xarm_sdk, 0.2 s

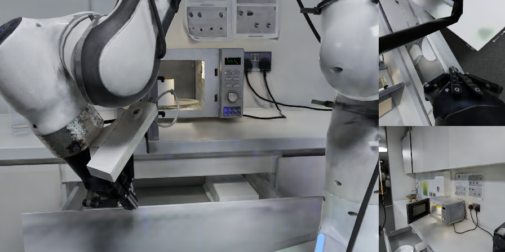R 231 289 -33, 27 -51 -82, -52 64 -57, 0. Camera -352 425 214, 90 -39 -18, -40 -92 -1
arm.set_servo_cartesian([231.5, 289.1, -33.0, -145.1, -5.0, -144.5])
arm.set_gripper_position(4)

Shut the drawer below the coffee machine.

arm.set_servo_cartesian([229.4, 302.7, -90.8, -146.3, -5.7, -143.3])
arm.set_gripper_position(0)
